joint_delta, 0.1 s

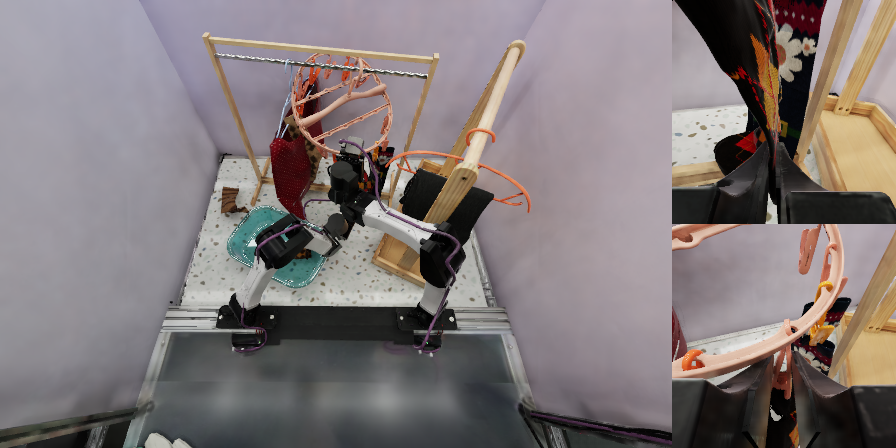R joints 47 104 85 19 67 -5, 437 -67 334, 94 -35 0, -34 -94 8, 15. L joints -51 128 64 80 -24 -5, 416 -99 177, 87 -43 25, -48 -86 20, 5. Camera -169 8 973, 49 0 -87, 1 -100 1

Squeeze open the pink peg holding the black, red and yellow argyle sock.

R500500500500500500485 L502499497496505499495
